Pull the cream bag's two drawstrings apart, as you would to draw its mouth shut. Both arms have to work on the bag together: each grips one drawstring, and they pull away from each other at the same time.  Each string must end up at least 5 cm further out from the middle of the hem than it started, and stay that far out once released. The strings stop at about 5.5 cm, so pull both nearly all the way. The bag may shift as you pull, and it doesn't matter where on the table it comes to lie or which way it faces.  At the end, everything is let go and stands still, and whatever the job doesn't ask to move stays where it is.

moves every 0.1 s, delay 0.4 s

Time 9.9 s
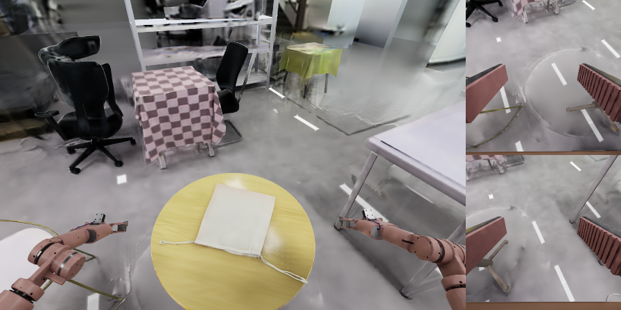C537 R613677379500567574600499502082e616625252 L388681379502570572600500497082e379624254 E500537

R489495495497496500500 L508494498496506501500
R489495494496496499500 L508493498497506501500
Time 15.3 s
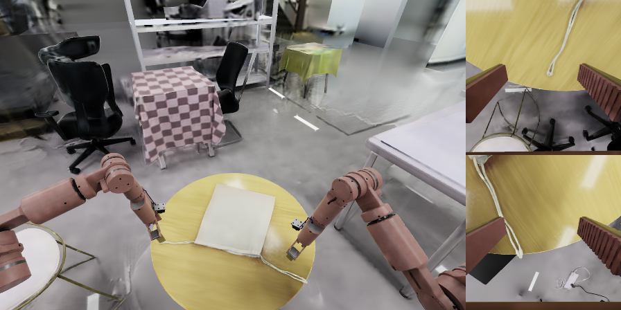C537 R551672344489599513571499571082e597615287 L437672362515599506536500407082e380597311 E500537

R489503494498496497500 L509503498499505503500
R490503495498496498500 L508503498499506503500
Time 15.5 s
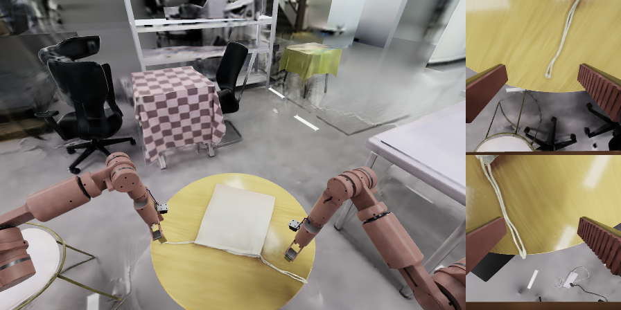C537 R549672343489599511569499572082e596614288 L439672362514599505533500406082e382596312 E500537

R492502496498497499500 L507502498500504502500
R493502496499498498500 L506502498500504502500
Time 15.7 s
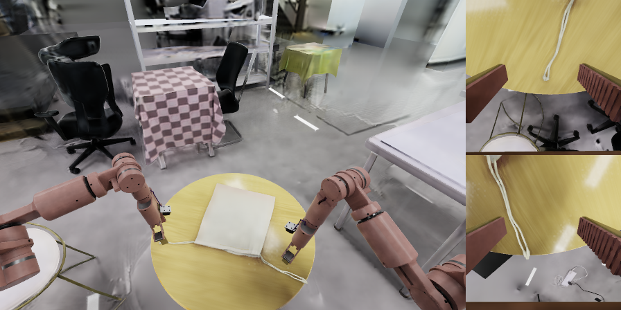C537 R547673342491599509567499574082e594613289 L441673361512599503529500404082e385595313 E500537

R493502496499498498500 L505503498499504502500
R493503496499497499500 L505503499499503502500
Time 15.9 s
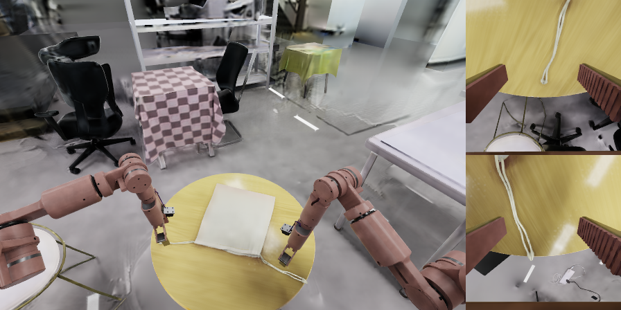C537 R545674340493599507565499576082e591612289 L442674361509600502525500403082e388595314 E500537

R494503497499498499500 L505502499500503502500
R495502497499498498500 L505502499500503501500
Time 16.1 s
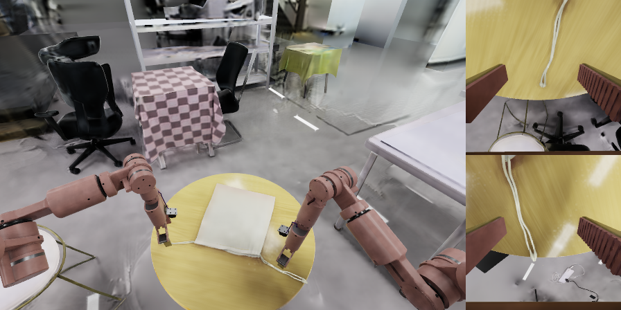C537 R543674339494600506563500578082e590611290 L444675360508600502522500402082e390594315 E500537

R495502497 L504502499500503501500
R495502497499498499500 L503502499500503501500
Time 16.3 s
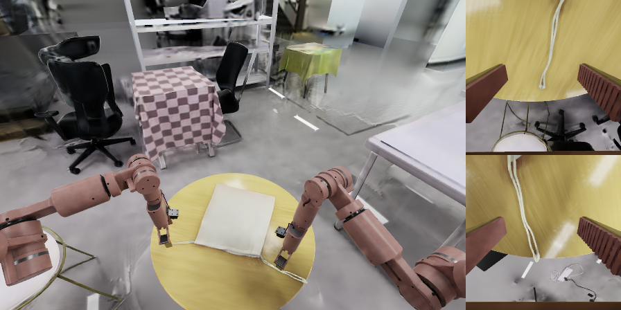C537 R542675339495600505562499579082e588611290 L445675360506600501519500402082e392594315 E500537

R496502498 L503502499
R497501499499499499500 L503501499500501501500
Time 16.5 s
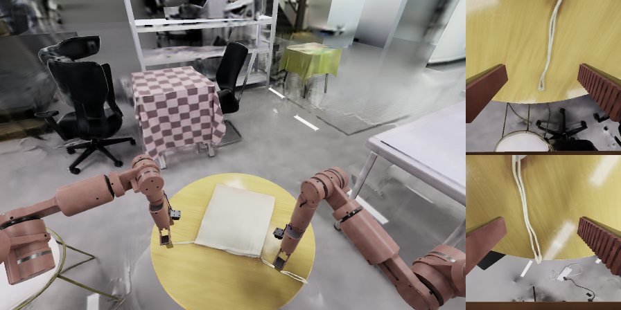C537 R540675338496600504561499579082e587610290 L446676359505600501517500401082e394593316 E500537

R497501498 L502501499500502502500
R497501498500499499500 L502501499
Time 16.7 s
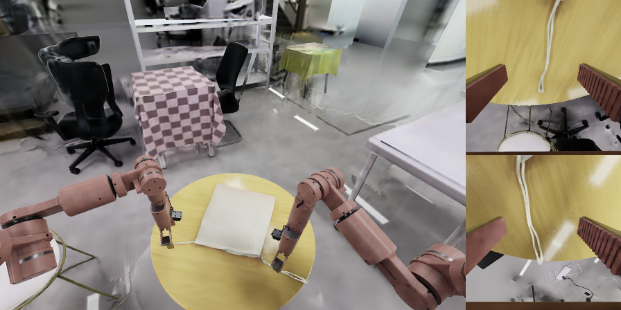C537 R539676337497600503560499580082e586610291 L446676359504600500514500401082e395593316 E500537

R498501498499498499500 L503501500499502500500
R498501499 L502501500
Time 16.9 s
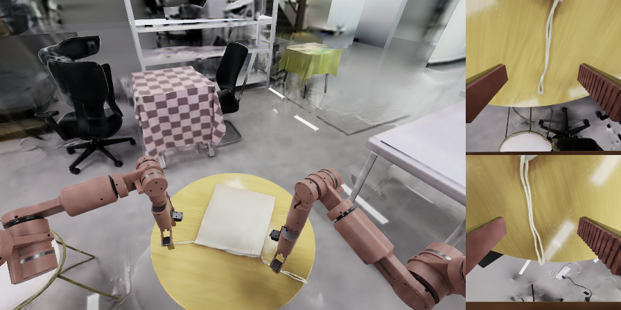C537 R539676337497600503559499581082e585609291 L447677359504600500513500401082e396593316 E500537

R498501500 L501501500
R498501499 L501501499500501501500
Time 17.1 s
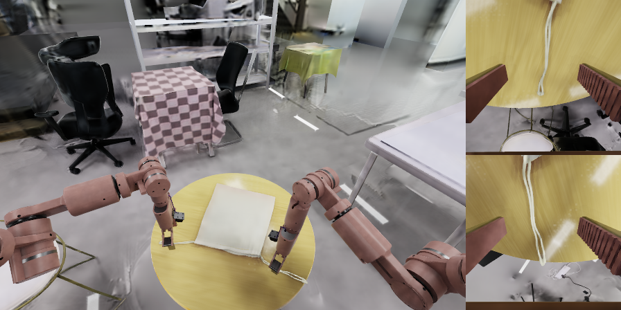C537 R538676337498600502558499581082e584609291 L448677359503600500512500401082e397592316 E500537

R498501499 L502501499
R498501499500499499500 L502501500500501501500
